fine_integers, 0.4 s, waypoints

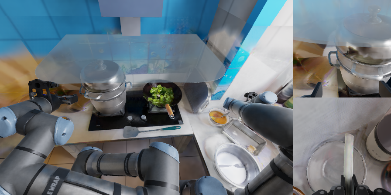R 503 -758 324, 35 -16 -92, -41 -91 0, 13. L 374 365 641, 84 0 -54, -1 -100 -2, 88. Camera -73 -4 1109, 68 -4 -73, -3 -100 3
50277,-75842,32358,29287,-6326,5925,1289,37438,36489,64122,-27454,203,-15055,8759

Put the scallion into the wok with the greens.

46785,-71698,36540,29289,-6332,5924,1317,37438,36489,64124,-27453,204,-15054,8760
